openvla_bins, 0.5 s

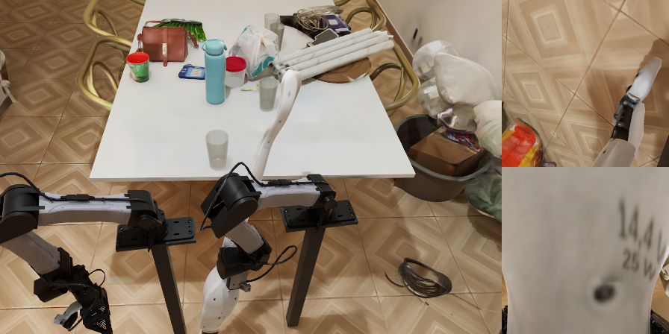R -73 291 1288, -44 13 89, -90 -5 -44, 61. L -419 454 1148, 40 86 32, -38 -17 91, 94. Camera 907, 3 -70 -72

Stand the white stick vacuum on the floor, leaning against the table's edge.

145 133 157 133 134 122 52 128 128 128 128 128 128 255
